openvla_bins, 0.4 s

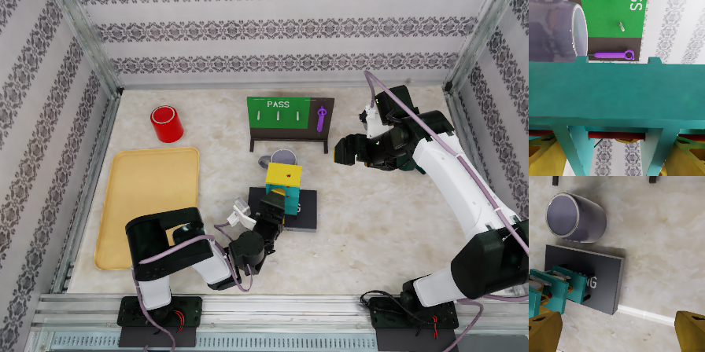R 212 -37 889, -35 20 91, 94 11 33, 73. L 40 58 927, 41 -78 48, -2 -53 -85, 60. Camera 963, -3 -51 -86

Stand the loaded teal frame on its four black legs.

128 128 128 128 128 128 201 127 128 130 128 126 127 201
